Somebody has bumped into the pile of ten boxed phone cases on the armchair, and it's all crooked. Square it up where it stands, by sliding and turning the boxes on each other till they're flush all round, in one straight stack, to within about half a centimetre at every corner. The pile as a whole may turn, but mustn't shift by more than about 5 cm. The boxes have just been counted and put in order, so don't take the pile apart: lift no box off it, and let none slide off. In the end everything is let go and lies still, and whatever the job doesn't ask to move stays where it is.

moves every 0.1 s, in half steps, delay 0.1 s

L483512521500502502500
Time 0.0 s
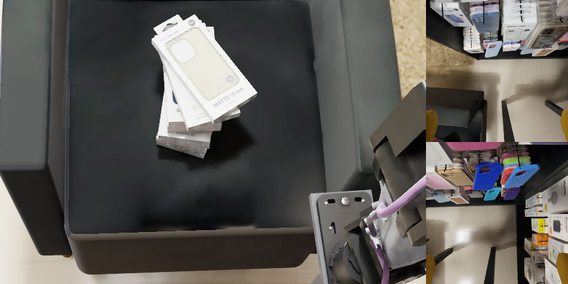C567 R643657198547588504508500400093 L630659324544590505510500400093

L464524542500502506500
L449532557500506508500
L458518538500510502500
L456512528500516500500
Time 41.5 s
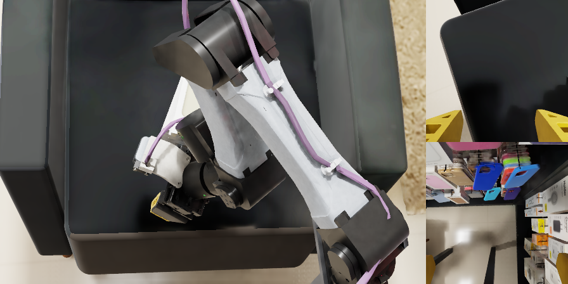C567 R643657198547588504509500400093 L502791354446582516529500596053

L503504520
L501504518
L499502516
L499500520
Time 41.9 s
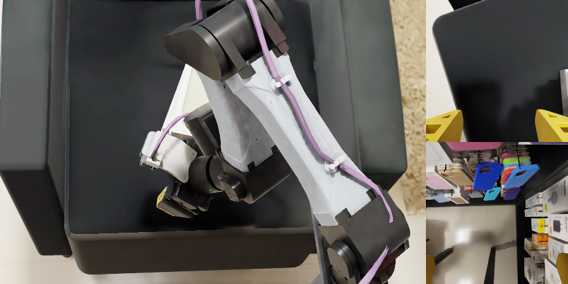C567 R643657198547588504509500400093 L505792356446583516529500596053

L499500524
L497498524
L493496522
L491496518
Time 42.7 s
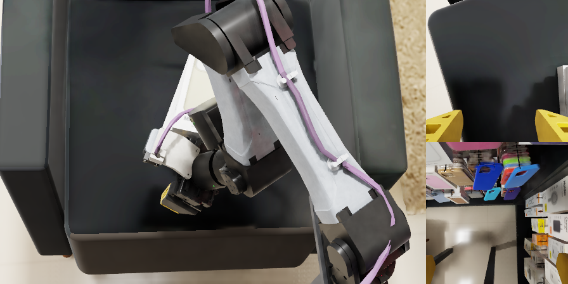C567 R643657198547588504509500400093 L506793357447583514528501596053

L491490514
L493490514
L493492512
L496496508
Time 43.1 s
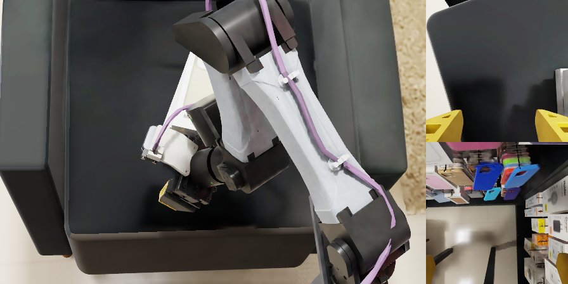C567 R643657198547588504509500400093 L505792358447584514528502596053

L498496504
L498496504
L498496504
L498498504
L498498504
L498498504
L498498504
L498498504
L498498504
L498498504
L498498504
L498498504
L498498504
L498498504
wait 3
L496510496
L495518490
L495530488
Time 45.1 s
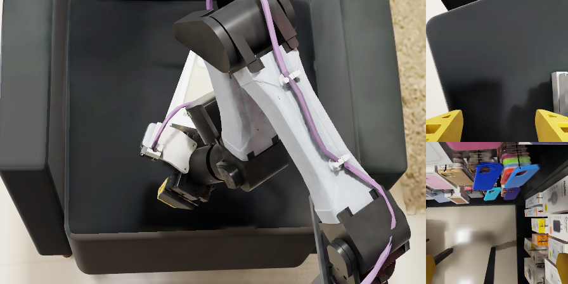C567 R643657198547588504509500400093 L504792359446583516528501596053

L499544484498504498500
L503556478494504496500
L509556476492506494500
L515552475490506491500
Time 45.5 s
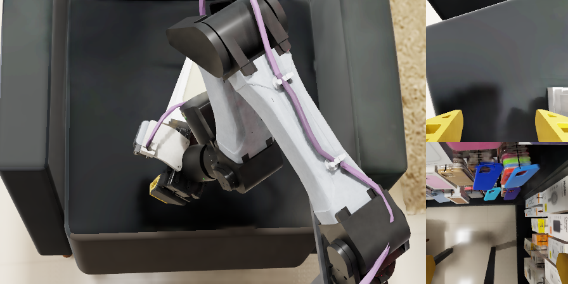C567 R643657198547588504509500400093 L501794362443580518528498596053

L520544471488506491500
L520544471488506491500
L520546471488506491500
L520550471490506491500
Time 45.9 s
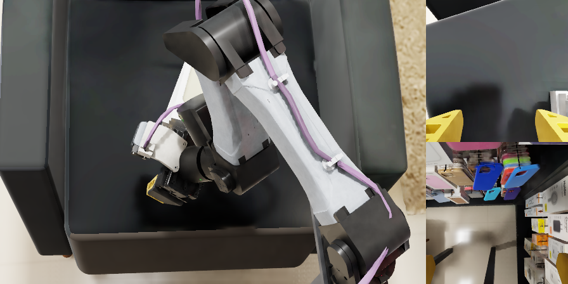C567 R643657198547588504509500400093 L500796363443580519528498596053

L520550469491506489500
L522546467491506489500
L524540467489506489500
L526536465489506489500
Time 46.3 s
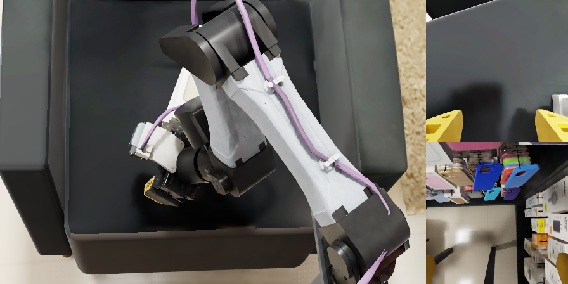C567 R643657198547588504509500400093 L499798363443580520529497596053

L526536465489504489500
L526536465489504489500
L526536465489504489500
L524530467488504491500
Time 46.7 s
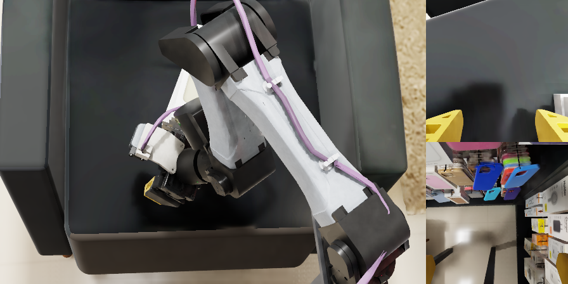C567 R643657198547588504509500400093 L500800363444580520530498595053

L517518475490502493500
L509508486494502496500
L507504490
L504504492
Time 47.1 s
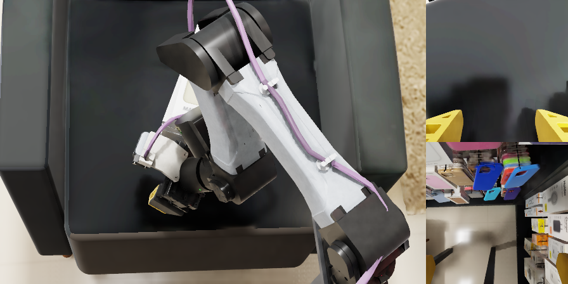C567 R643657198547588504509500400093 L501802360446582518531500595053

L504502494
L504502494
L504502494
L504502496
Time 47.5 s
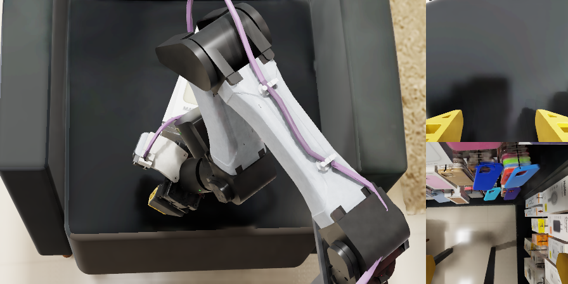C567 R643657198547588504509500400093 L501802360446582518532500595053

L502502496
hold
hold
hold
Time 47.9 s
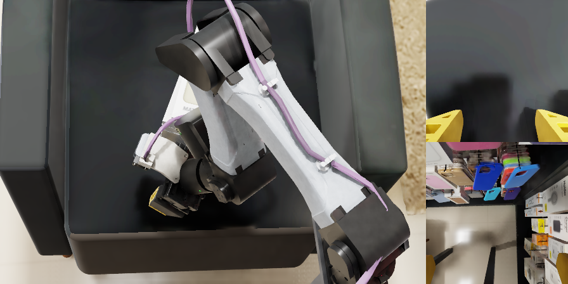C567 R643657198547588504509500400093 L502803359447583517532500595053

L504500504
L505500510
L507500514
L503498520
L503496526
L501494528
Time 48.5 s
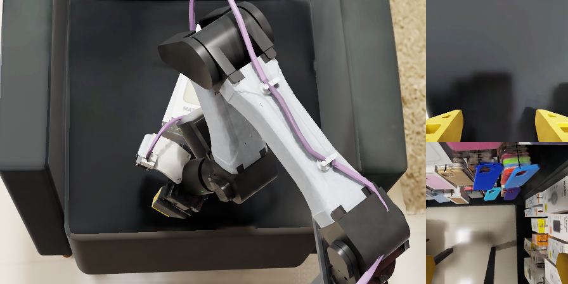C567 R643657198547588504509500400093 L504804359448584516533502594053

L496492532504494504500
L492490532504494506500
L489488527504494508500
L485486523506494508500
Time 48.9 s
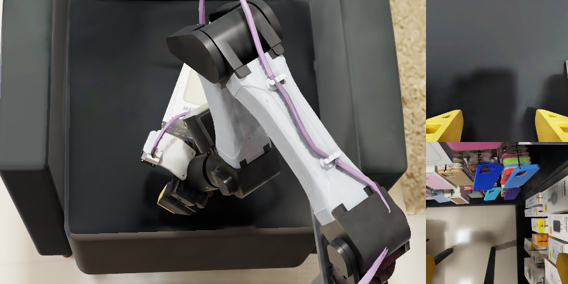C567 R643657198547588504509500400093 L506805361450585516533502594053

L485484525506496506500
L485484525508496506500
L485484525508496506500
L485484525508496506500
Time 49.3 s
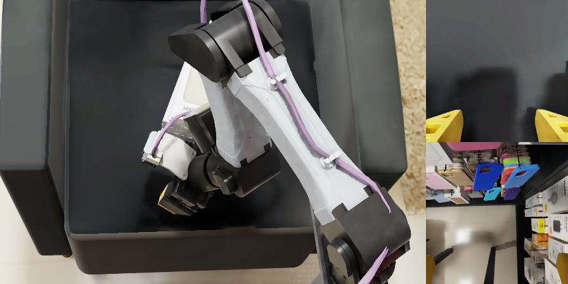C567 R643657198547588504509500400093 L506805361450585515532503595053

L483484525506496508500
L485484525506498506500
L485486523506500506500
L487486521508500504500
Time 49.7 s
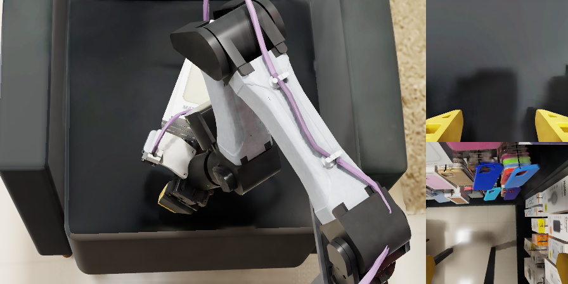C567 R643657198547588504509500400093 L505804361448584514531503595053

L491490518506500504500
L493492512
L495494510
L496496508
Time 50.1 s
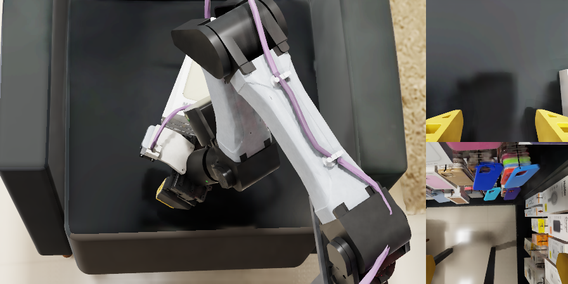C567 R643657198547588504509500400093 L504803363447584515531503595053

L496496506
L498498506
L498498504
L498498506
L498498504
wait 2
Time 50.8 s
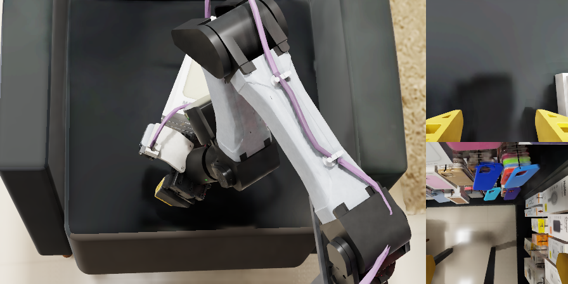C567 R643657198547588504509500400093 L504803364446583516531502595053

hold
hold
L507494472488512495500
L515486445476522491500
L532478426467532486500
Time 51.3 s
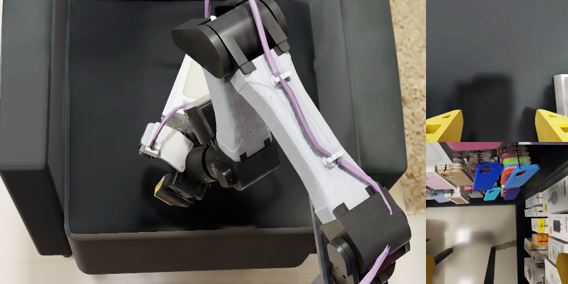C567 R643657198547588504509500400093 L504802364446583516532502595053

L549480410459538482500
L573490408453542480500
L591494409451544479500
L582500420457534480500
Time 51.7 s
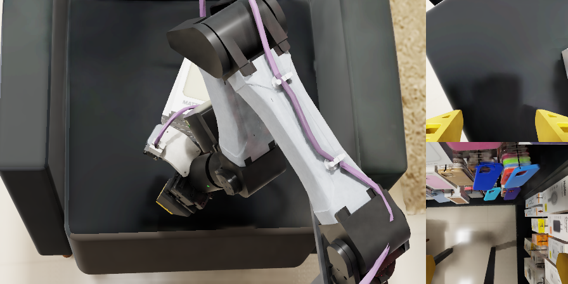C567 R643657198547588504509500400093 L507796356451586514545512588053

L590500425457532480500
L594500427457530480500
L602496419455530480500
L578502420443558487500
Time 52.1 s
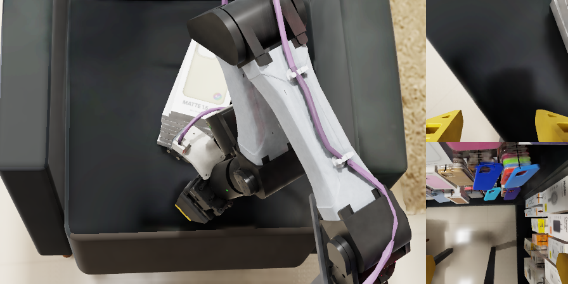C567 R643657198547588504509500400093 L517794353456589511559519578053

L550506425432586492500
L528508431426610498500
L522508433420626500500
L521508435418634500500
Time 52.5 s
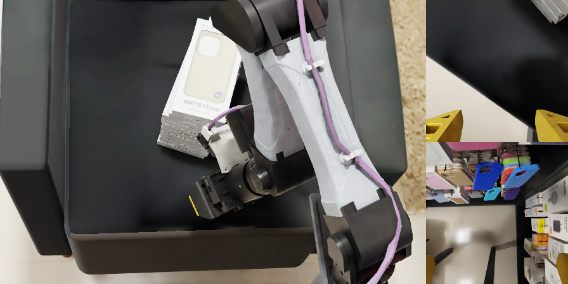C567 R643657198547588504509500400093 L523793351459591510583533545053

L523508435416638500500
L523508435414640499500
L523508435414642499500
L523508437414642499500
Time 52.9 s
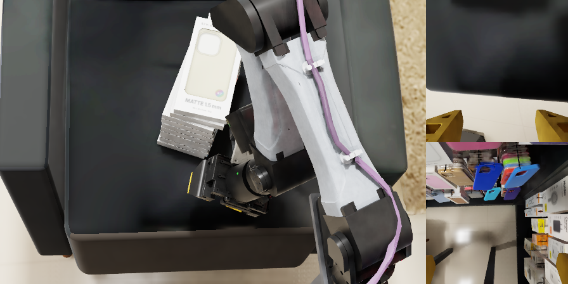C567 R643657198547588504509500400093 L523793351459591509588542477053

L523508437414642499500
L543504450424620498500
L560500461434598497500
L569494480442580495500
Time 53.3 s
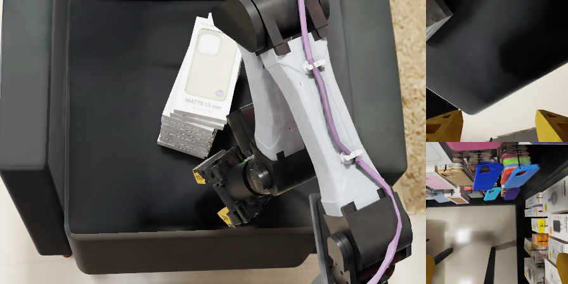C567 R643657198547588504509500400093 L524793352458590509553533422053

L567492485446566495500
L545492488446554497500
L527496485448546497500
L515500473450538497500
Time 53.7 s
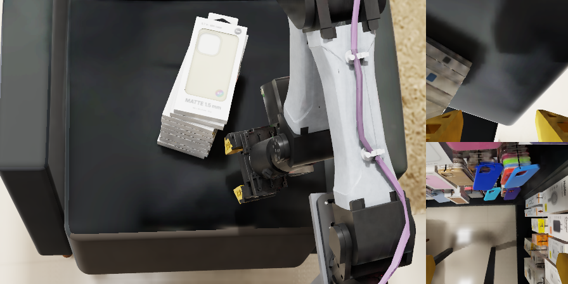C567 R643657198547588504509500400093 L532789362460591513522524405053

L508504456450530497500
L507506444452524497500
L505508446456520498500
L505506450460518498500
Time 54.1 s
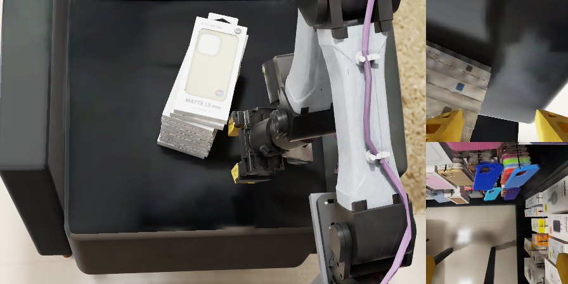C567 R643657198547588504509500400093 L531788368460591512510517402053

L503506452464516498500
L503506452464514496500
L503506452466512496500
L502508454466512496500
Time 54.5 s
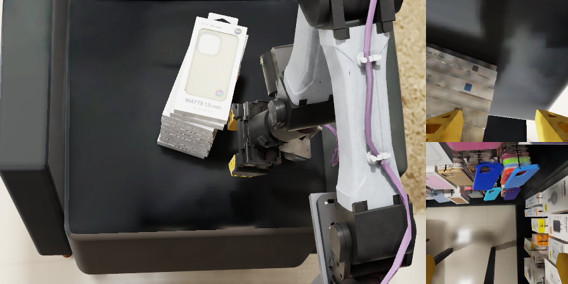C567 R643657198547588504509500400093 L531787370460591510504513401053

L505508450468510496500
L505510444468508496500
L505510442470506496500
L505510442472506497500
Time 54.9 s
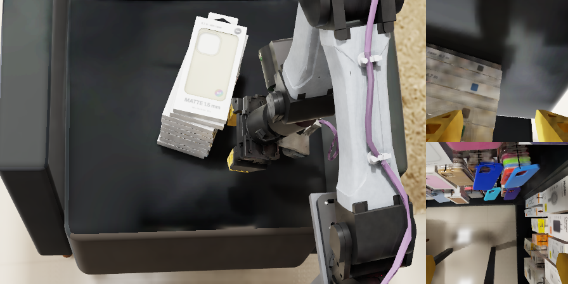C567 R643657198547588504509500400093 L530787372461591509502511401053

L505508442472504497500
L505508442474504497500
L507508446476504497500
L506508454480502497500
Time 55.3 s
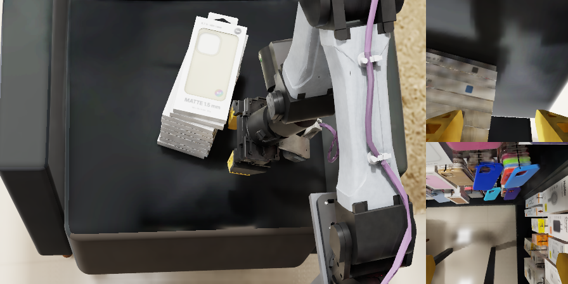C567 R643657198547588504509500400093 L531787370461592507500507400053

L506506460482502497500
L504504468488500497500
L503504478492500500500
L501502488
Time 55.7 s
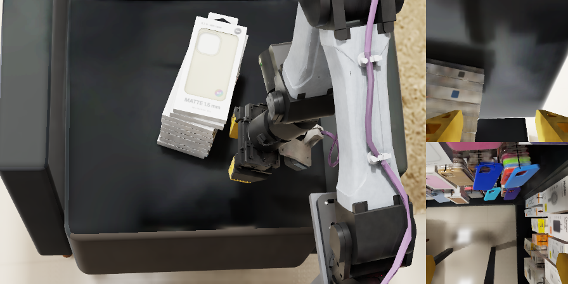C567 R643657198547588504509500400093 L531788366462592501498501400053

L500502494
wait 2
L496504498
L490504499
L486506499
